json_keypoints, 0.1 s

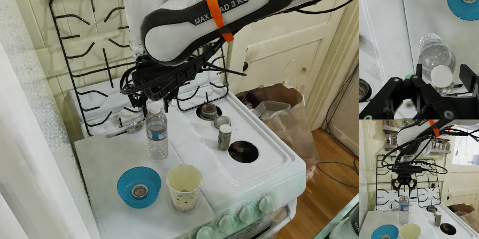R 534 265 198, 0 -1 -100, 31 95 0, 55. Camera 31 548 681, 60 -44 -67, -59 -81 0
{"arm": {"points": [533.5, 265.6, 318.5, 522.0, 229.1, 198.6, 545.5, 300.7, 198.3]}}

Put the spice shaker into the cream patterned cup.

{"arm": {"points": [534.2, 265.1, 323.3, 522.8, 228.8, 203.5, 546.3, 299.9, 203.1]}}
